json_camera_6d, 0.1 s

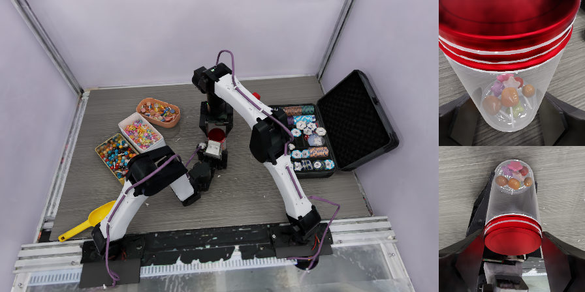R -10 -48 946, 2 50 87, 100 2 -4, 64. L -8 10 1025, 30 -79 54, 96 25 -16, 64. Camera 894, -2 -54 -84
{"right": {"position": [-0.010, -0.048, 0.946], "rotation": [0.036, -0.867, 0.498, 0.999, 0.020, -0.039], "gripper": 0.064}, "left": {"position": [-0.008, 0.010, 1.025], "rotation": [0.008, -0.561, -0.828, 0.955, 0.249, -0.159], "gripper": 0.064}}

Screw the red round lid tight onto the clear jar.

{"right": {"position": [-0.009, -0.047, 0.948], "rotation": [0.035, -0.865, 0.500, 0.999, 0.012, -0.049], "gripper": 0.023}, "left": {"position": [-0.005, 0.010, 1.025], "rotation": [0.007, -0.563, -0.826, 0.948, 0.265, -0.173], "gripper": 0.053}}
